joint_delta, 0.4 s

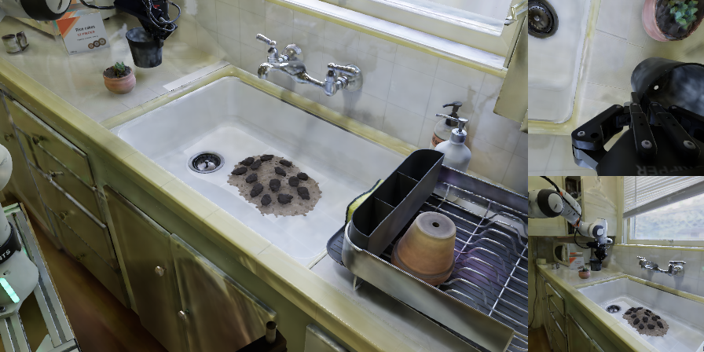R joints 35 35 3 -78 8 125 5, 598 488 308, 5 24 -97, -47 86 19, 5. Camera 91 -843 918, 43 64 -63, 83 -56 0

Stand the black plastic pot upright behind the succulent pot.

R514528490506484527520495
